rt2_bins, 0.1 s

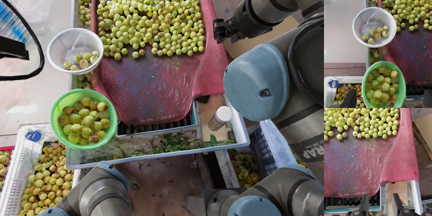R 441 -213 521, 41 7 -91, 4 -100 -6, 35. L 377 310 562, 47 -2 -88, 0 -100 3, 88. Camera 79 -21 915, 40 -2 -92, -6 -100 0

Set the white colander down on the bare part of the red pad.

0 140 145 119 131 132 129 153 128 128 128 128 128 128 0
